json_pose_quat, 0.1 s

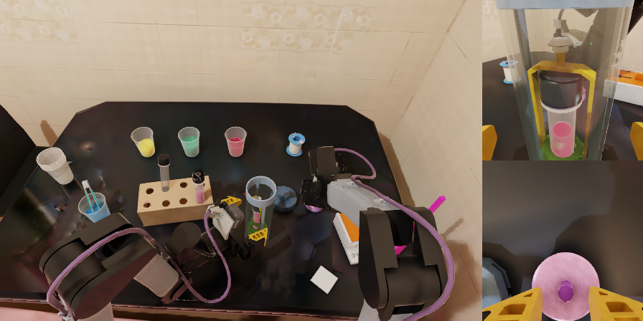R 434 -216 50, 49 -9 -86, -19 -98 0, 29. L 312 -29 126, 66 -75 -3, -75 -66 1, 93. Camera -61 -31 788, 64 4 -77, 7 -100 0
{"right": {"position": [0.434, -0.216, 0.050], "rotation": [0.025, 0.961, -0.091, 0.259], "gripper": 0.029}, "left": {"position": [0.312, -0.029, 0.126], "rotation": [0.290, 0.654, -0.295, 0.633], "gripper": 0.093}}

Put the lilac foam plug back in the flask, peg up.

{"right": {"position": [0.438, -0.219, 0.043], "rotation": [0.025, 0.962, -0.095, 0.256], "gripper": 0.028}, "left": {"position": [0.325, -0.046, 0.126], "rotation": [0.288, 0.651, -0.295, 0.637]}}
